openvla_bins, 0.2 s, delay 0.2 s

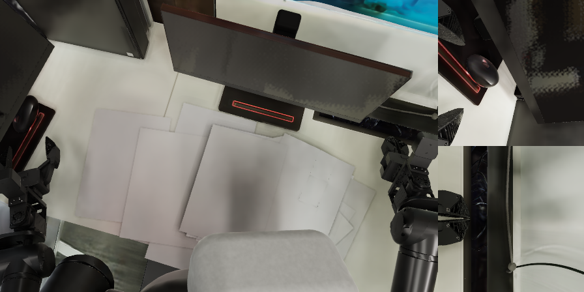R 457 -16 1117, 19 -51 84, 96 26 -5, 0. L -498 -16 1106, -25 -79 55, 96 -27 6, 92. Camera 1129, 0 -21 -98

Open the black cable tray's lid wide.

130 123 136 129 128 128 0 125 125 131 128 128 128 255
